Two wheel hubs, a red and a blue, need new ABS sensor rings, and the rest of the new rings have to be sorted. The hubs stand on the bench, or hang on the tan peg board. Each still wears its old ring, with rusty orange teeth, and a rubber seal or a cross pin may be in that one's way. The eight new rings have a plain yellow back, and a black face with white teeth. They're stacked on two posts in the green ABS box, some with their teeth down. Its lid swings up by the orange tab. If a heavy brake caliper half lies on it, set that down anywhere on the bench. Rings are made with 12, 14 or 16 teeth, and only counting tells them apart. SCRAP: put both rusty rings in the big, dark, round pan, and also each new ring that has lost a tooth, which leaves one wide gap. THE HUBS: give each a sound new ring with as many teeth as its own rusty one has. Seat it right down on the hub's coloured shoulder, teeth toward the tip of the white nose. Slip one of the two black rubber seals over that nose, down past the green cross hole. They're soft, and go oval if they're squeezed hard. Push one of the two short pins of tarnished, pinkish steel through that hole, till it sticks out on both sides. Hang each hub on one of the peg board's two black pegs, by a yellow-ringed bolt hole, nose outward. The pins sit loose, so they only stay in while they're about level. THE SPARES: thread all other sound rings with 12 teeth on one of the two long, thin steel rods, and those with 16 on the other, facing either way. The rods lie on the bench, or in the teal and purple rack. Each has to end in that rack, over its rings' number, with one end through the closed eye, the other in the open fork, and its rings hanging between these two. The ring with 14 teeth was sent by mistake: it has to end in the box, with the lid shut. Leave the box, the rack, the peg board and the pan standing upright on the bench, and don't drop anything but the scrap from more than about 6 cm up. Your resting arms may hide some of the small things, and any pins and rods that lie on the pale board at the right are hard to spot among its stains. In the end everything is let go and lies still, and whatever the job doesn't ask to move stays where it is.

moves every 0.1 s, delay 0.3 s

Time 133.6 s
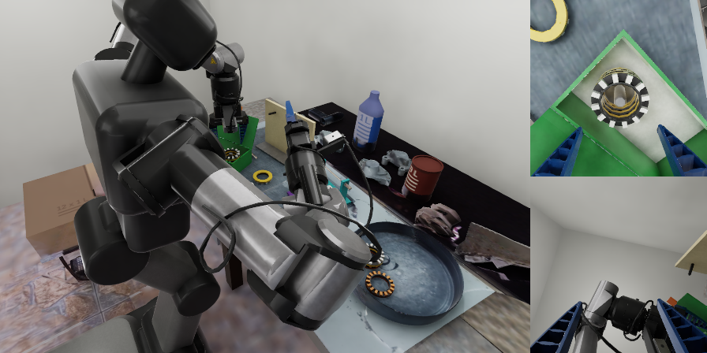C538 R516595441488472595516594530075e519589313 L471646481502600491403500478073e417555514

L500521484
L499510495
L500503500500500500480
L500501500500500500480
L500500500500500500489
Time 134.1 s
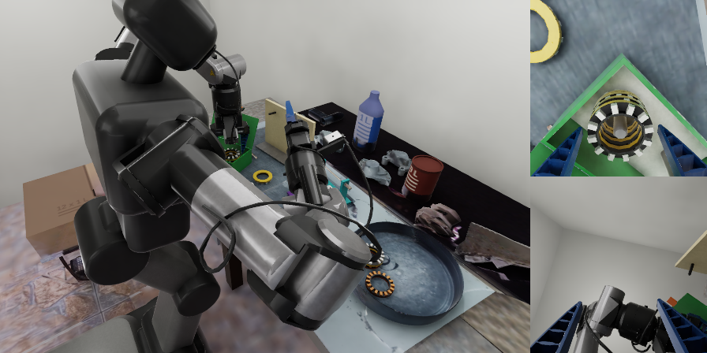C538 R516595441488472595516594530075e519589313 L472652476502600491402500478073e422557514

L500500500500500500490
L500500500500500500490
L500500500500500500490
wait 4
L500486500
L500472500
L517474491
L530482481
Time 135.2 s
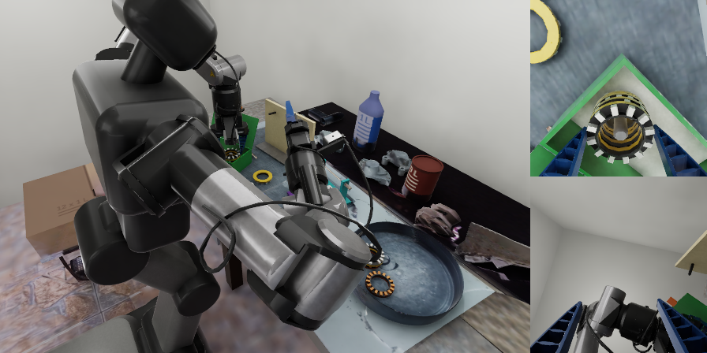C538 R516595441488472595516594530075e519589313 L472652476502600491402500478064e422557513

L540489472
L546492469
L544508470
L540522472
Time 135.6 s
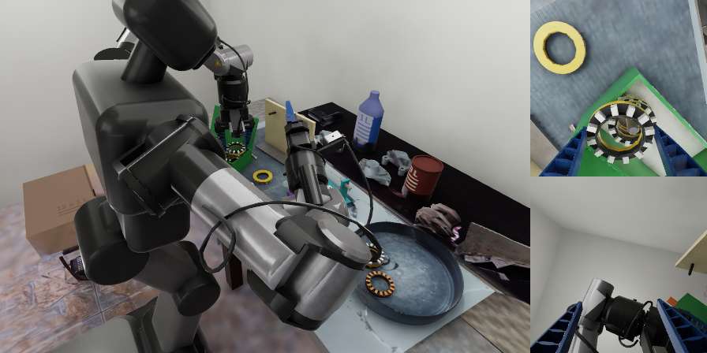C538 R516595441488472595516594530075e519589313 L479644471502600491403500478064e429555511

L526527480
L516525488
L507524495
L501524498e506519500
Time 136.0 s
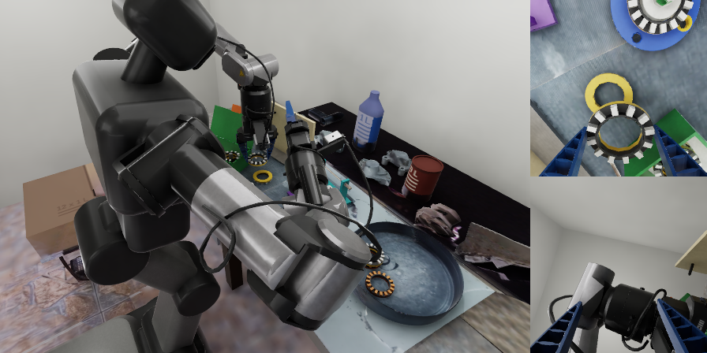C538 R516595441488472595516594530075e519589313 L496648459503600491402501478064e447558503

L499517500e502515502
L499510499
L501503499500500500515
L501501499500500500515
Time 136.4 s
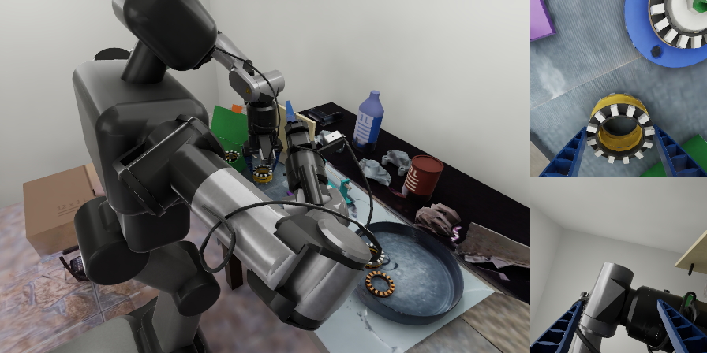C538 R516595441488472595516594530075e519589313 L499658457502600492402500478064e452564501

L501500500500500500511
hold
hold
hold
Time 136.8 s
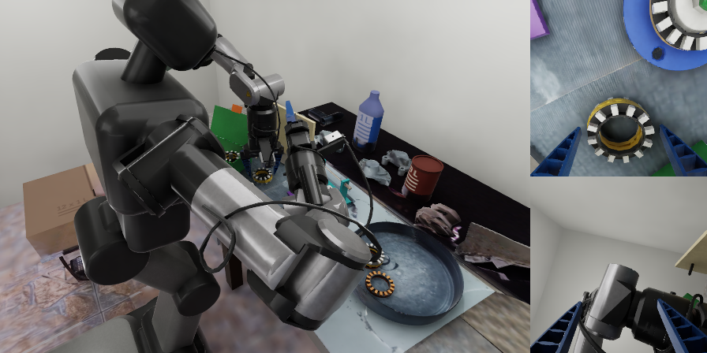C538 R516595441488472595516594530075e519589313 L499660457502600492402500478077e453566501

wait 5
L497484502
L495469504
L487459514
L477457522
L469472530500501499500
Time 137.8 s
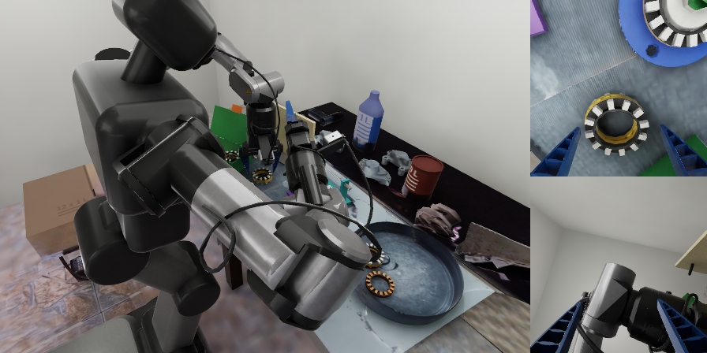C538 R516595441488472595516594530075e519589313 L498656457501600491402499478078e451564502

L465487532
L459504536500500500496
L457514537
L464515529
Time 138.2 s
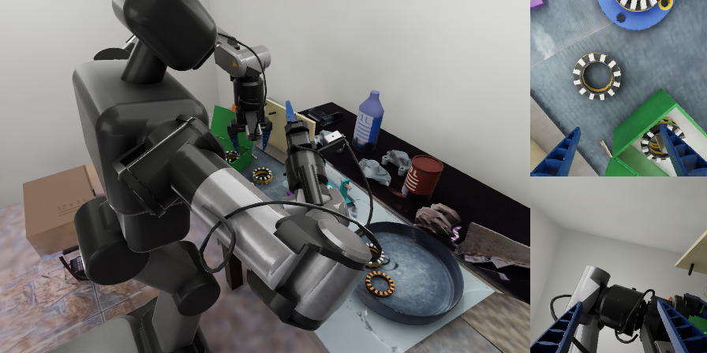C538 R516595441488472595516594530075e519589313 L488643467502600491402501480078e437556508

L474510520
L488504510
L496502503
hold
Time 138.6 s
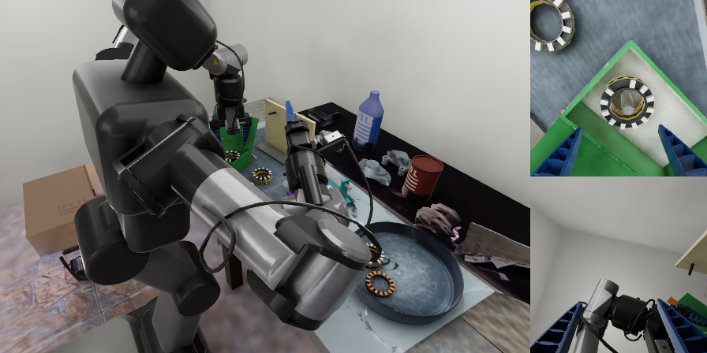C538 R516595441488472595516594530075e519589313 L473647480502600491402500480075e419556514

hold
L501505489
L504510478
L502518483
L501522493
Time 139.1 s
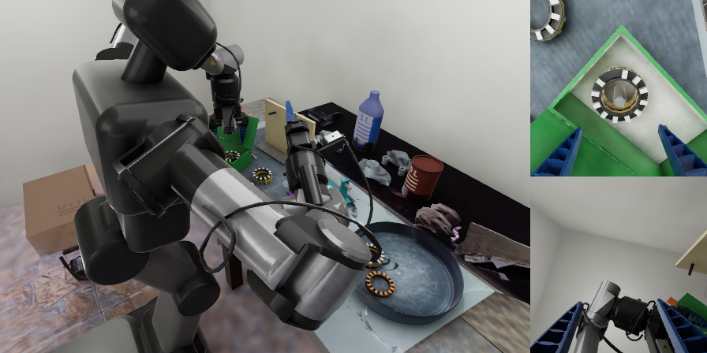C538 R516595441488472595516594530075e519589313 L471648481502600491402501479075e416557514

L498517498
L499509499
L500503500500499501479
L500501500500499501479
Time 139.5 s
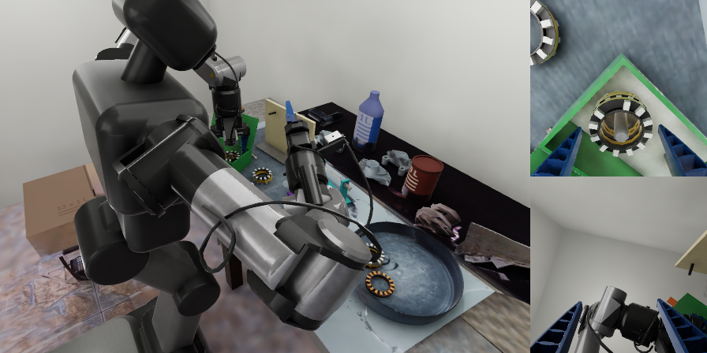C538 R516595441488472595516594530075e519589313 L472654476502600491402501480075e422559514

L500500500500500500489
L500500501500500500490
L500500501500500500490
L500500500500500500490
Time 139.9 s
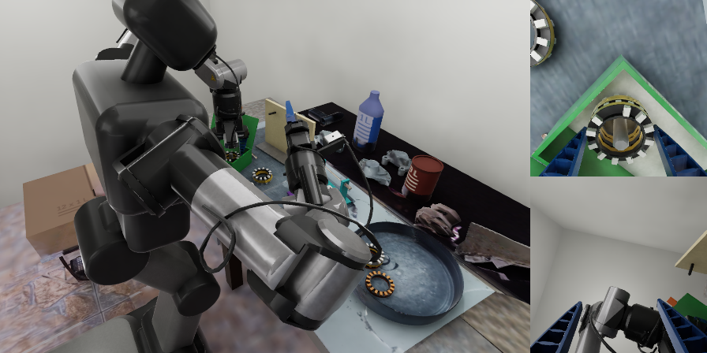C538 R516595441488472595516594530075e520589314 L472656476502600491402500480064e422560514

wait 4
R500501501502493493500 L499480501
R501501502504485486500 L499460501
R503500503505483482500 L513459494494500493490
R503499503506483481500 L522468487488500487490
R503499503504491489500 L527467482482500483490
R502498503501498497500 L531462479478500480490
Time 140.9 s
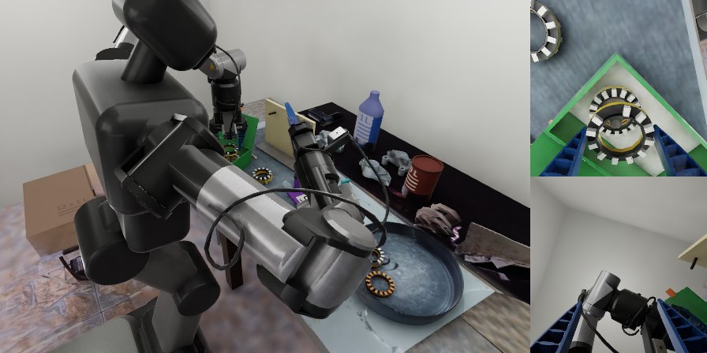C538 R516595441471471591523590536075e523588318 L472647475502599489402500479064e419557514

L534459480477499479490
L533460480477499480490
L532460480477500480490e483512502
L532460480477500480490e489516503
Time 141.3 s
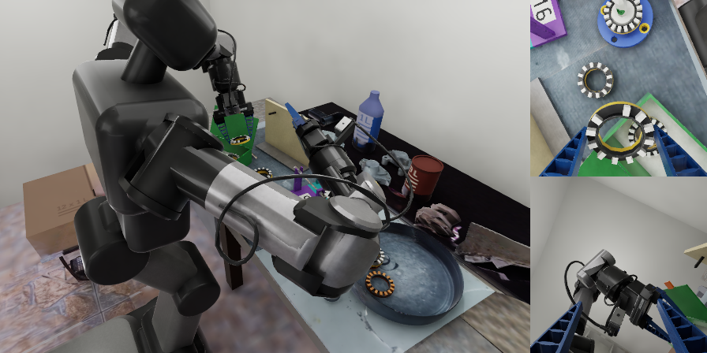C538 R517595441457472586530585543075e527589325 L483632467526589462404519478064e407555514

L532460480476499480490
L531460480476499481490
L530460479476500481490
L531460479476500480490
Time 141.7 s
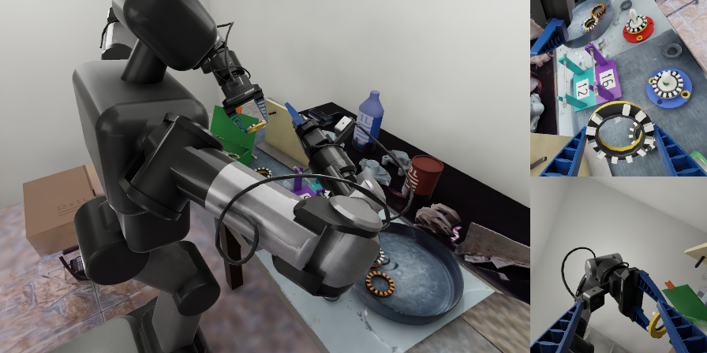C538 R517595441457472586530585543075e527588325 L497614457548559435413538469064e401560515

L524470484482500485490
L517479489487500490490
L509488495493500495490e505522500
L503496498e501511499
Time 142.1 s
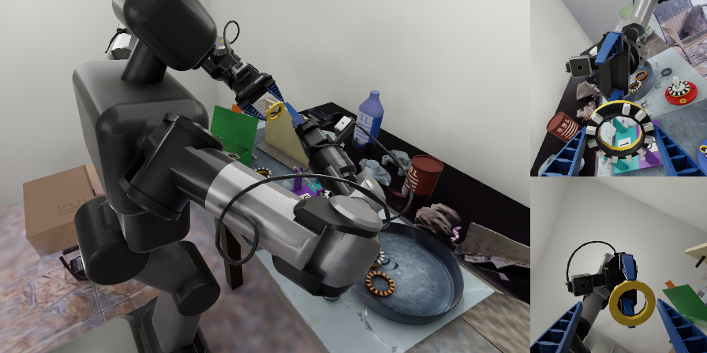C538 R517595441457472586530585543075e527588325 L509598448559520422425549455064e404572517

L500498500
L500498500
hold
L500498499
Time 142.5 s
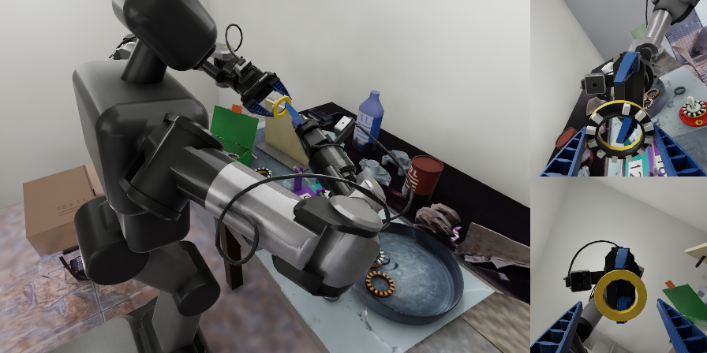C538 R517595441457472586530585543075e527589325 L513594447560509421428549451064e406580517

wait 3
R495499507
R490497515
R487495519
R487495519500500499500
R491496512
R495497506
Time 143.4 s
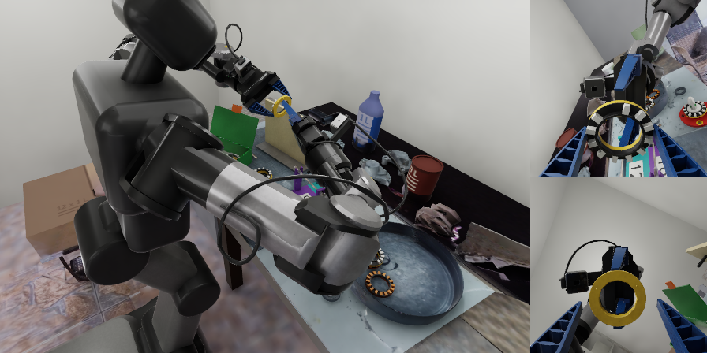C538 R514595445457472586530586542075e527589326 L513594446560509421428549451064e406580517

R499498503500500500477
R500498502500500500477
R501499501500500500488
R501500501500501500490
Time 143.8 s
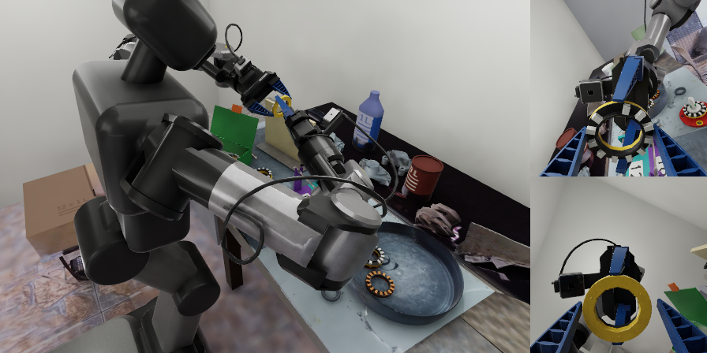C538 R511594449457473586530585542070e528590328 L513594446560509421428549451064e406580517

R501500501500501500490
R501500501500500500490
hold
hold
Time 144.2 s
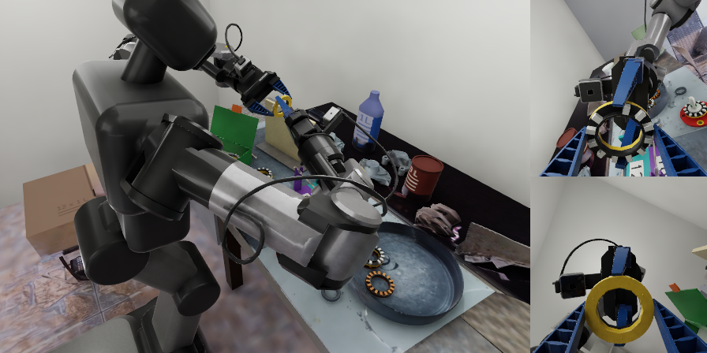C538 R511593449456473586530585543064e528590329 L513594447560509421428550451064e406580517

hold
hold
L499500500500500500515
L499500500500500500515
L500500500500500500511
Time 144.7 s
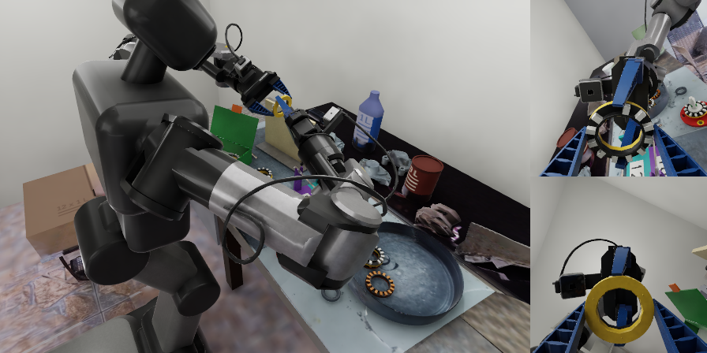C538 R511593449456473586530585543064e528590329 L513594447561509421429550451064e406580517

hold
hold
hold
hold
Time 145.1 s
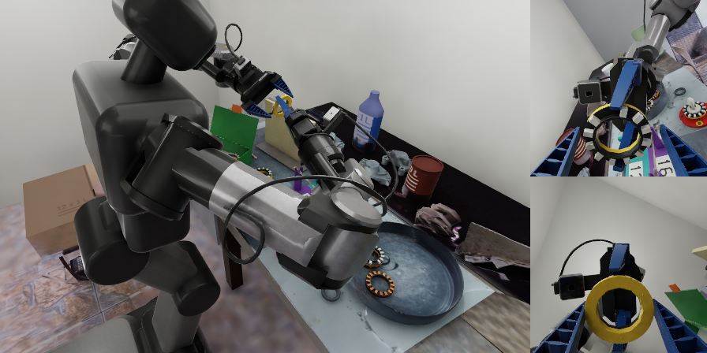C538 R511593450456473586530585543064e528590328 L513594446560509421428549451078e406579517

R510507487498501497490 L489500514501500501500
R521513475496502494490 L477500528502500502500
R533525463491504489490 L472520532513499510500
R536532457487506484490 L471540527523499518500
R539534455486507482490 L469546524526500521500
R539533454486506482490 L469546524527501521500
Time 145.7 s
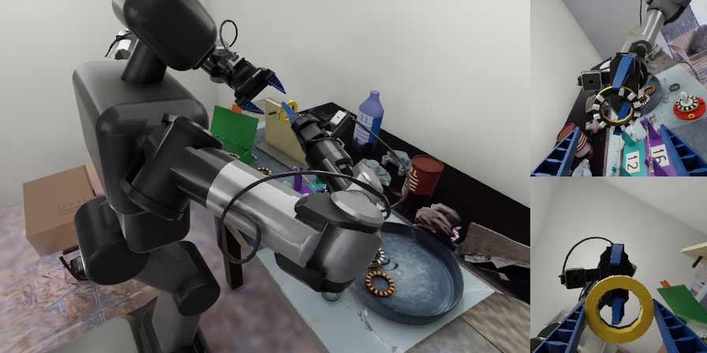C538 R516597443456479587536585539064e527586325 L506595453560515421426549453078e400575516

R539534454486506482490 L469545524527501521500
R539533454486506482490 L470544523527501521500
R539533454486506482490 L470545523526501521496
R539533454487506482490 L470544522526502521500e522508505
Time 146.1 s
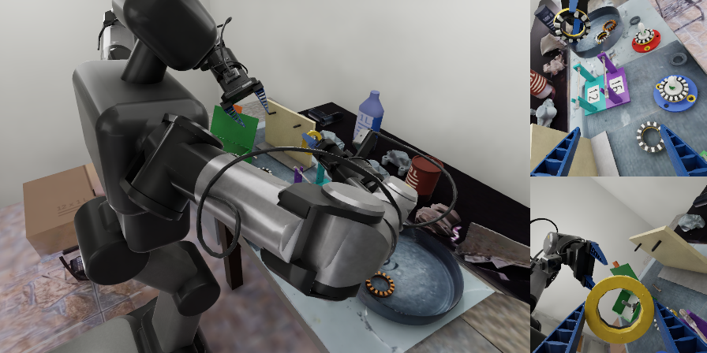C538 R531611425462507592560578519064e523574315 L493615464548559435412537469078e396562515

R538533454487506482490 L469545522526502521500e529513506
R537533453486506483490 L470544521525502520500
R538533453486506483490 L476534516519502516500
R538533453486506482490 L484524510514502512500
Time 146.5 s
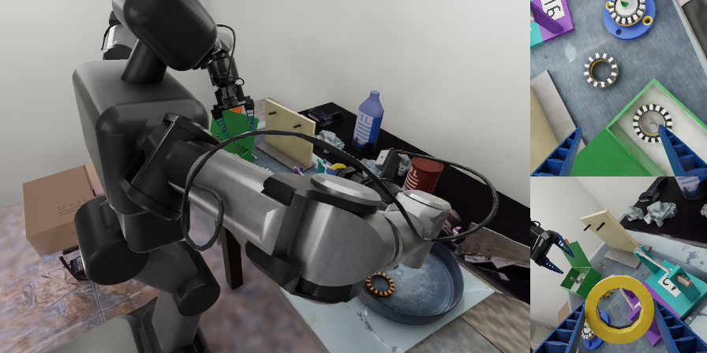C538 R547624406475534591580560500064e519567311 L480634475523591466403517480075e403561515

R538533453486506482490 L492512504507501506500
R537532453486506483490 L497504499
R537533452487506483490
R537533452487505482490 Le501490498
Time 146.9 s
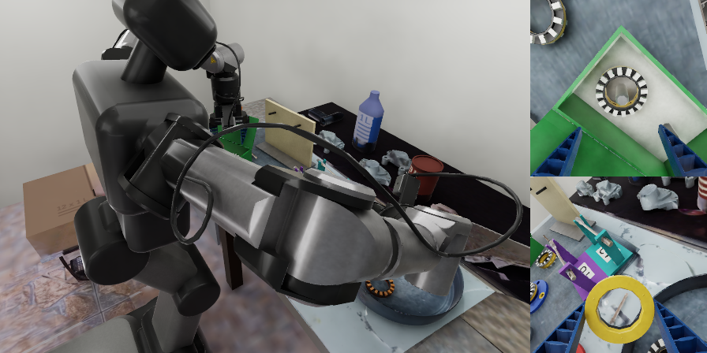C538 R563638388494555583592535483064e516564308 L471647482502600491401501484075e414565516

R528526462489505487490 Le502488498
R518518474492504492490
R508510487496501496514
R501504495499500499513
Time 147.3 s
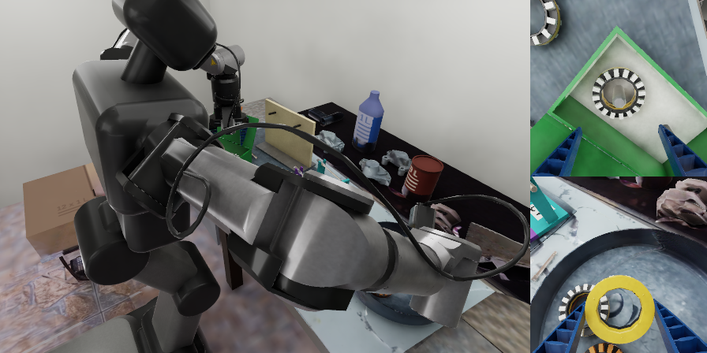C538 R579650369516568571596506472064e515564307 L471647482501600491401500484075e415564516

R499502499500500500509
hold
hold
hold
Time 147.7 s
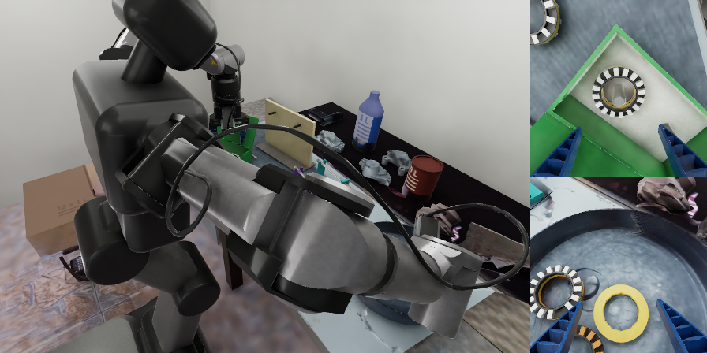C538 R583654364522571567595500470075e515564307 L471647482501600491401500484075e415563516

hold
hold
hold
hold
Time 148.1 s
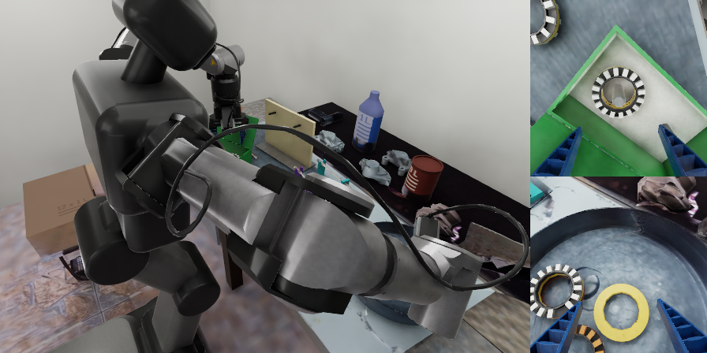C538 R582654364522571567595500470075e515565307 L471647482501600491401500484075e416563516

L502503491
L503507482
L503516483
L502524490
L499523495
L498517498
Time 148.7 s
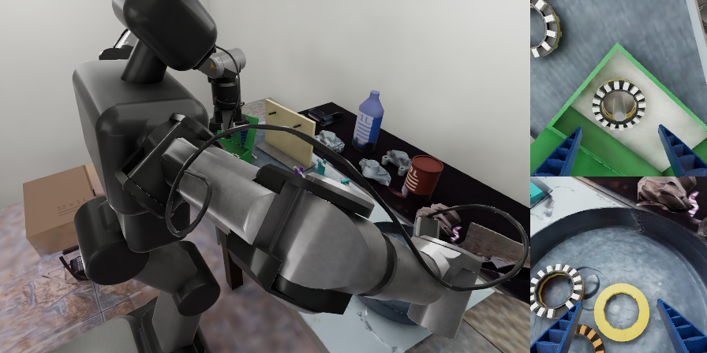C538 R582654364522571567595500470075e515565307 L472650478502600491401500484075e418564516

L500511499
L500507500e504498499
L500503500500499500479e503496499
L501501501500499500479
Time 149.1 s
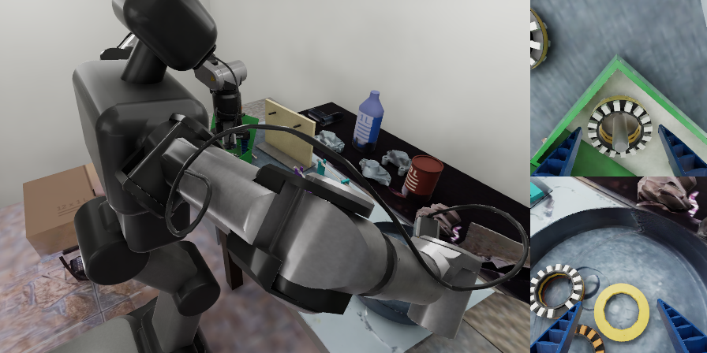C538 R582654364522571567595500470075e515565307 L472657476502600491401500485075e421568516

L500500501500500500488
L500500500500500500491
L500500500500500500491
L500500500500500500490
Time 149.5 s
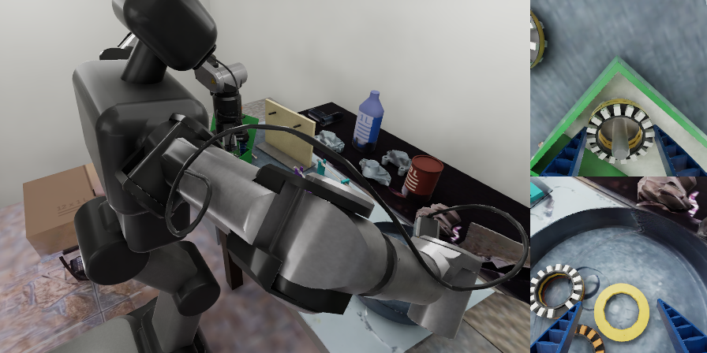C538 R582654364522571567595500470075e515564307 L472658476501600491401500484063e422567515

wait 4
R496485505501499502500 L500475500
R492471510502499504500 L500449500
R479468528505496508500 L508456500495499491490
R464473544508493514500 L510476498489497484490
R458476551509492516500 L506482497483495480490
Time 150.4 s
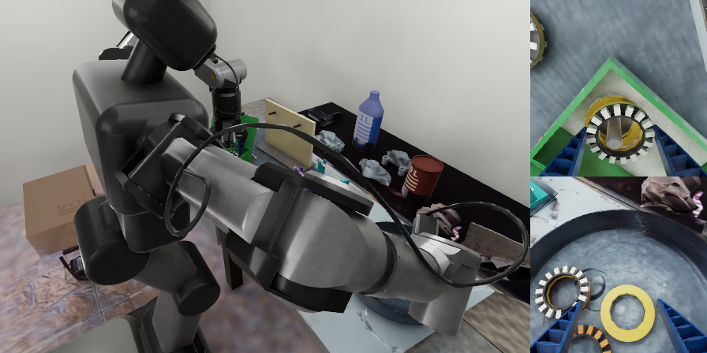C538 R581651365519571568595503470075e514563307 L471652475500600490401498484064e419565515

R459476552509492516500 L507478496480494477490
R467481542507493513500 L505482499484494481490
R476485531505495509500 L503488500488495487490
R480487526505496508500 L503490499489497488490
